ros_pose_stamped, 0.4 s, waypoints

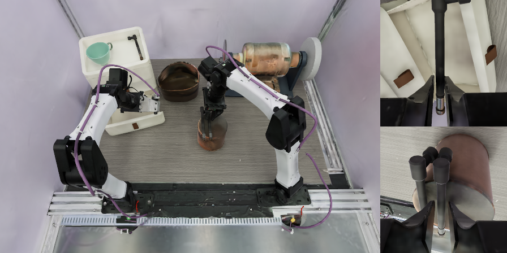R 295 -36 150, 6 21 -98, 2 -98 -21, 19. L 370 273 151, 42 -24 -88, -88 13 -45, 11. Camera -175 30 909, 49 2 -87, -4 -100 -4
right_pose: {position: {x: 0.2952, y: -0.0362, z: 0.1500}, orientation: {x: -0.994, y: -0.007, z: -0.030, w: 0.104}}
right_gripper: {position: 0.0189}
left_pose: {position: {x: 0.3705, y: 0.2733, z: 0.1507}, orientation: {x: -0.618, y: 0.746, z: -0.234, w: 0.085}}
left_gripper: {position: 0.0111}

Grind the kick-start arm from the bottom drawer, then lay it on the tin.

right_pose: {position: {x: 0.2925, y: -0.0410, z: 0.1946}, orientation: {x: -0.988, y: 0.013, z: -0.027, w: 0.155}}
right_gripper: {position: 0.0177}
left_pose: {position: {x: 0.4053, y: 0.2375, z: 0.1697}, orientation: {x: -0.568, y: 0.756, z: -0.248, w: 0.210}}
left_gripper: {position: 0.0000}
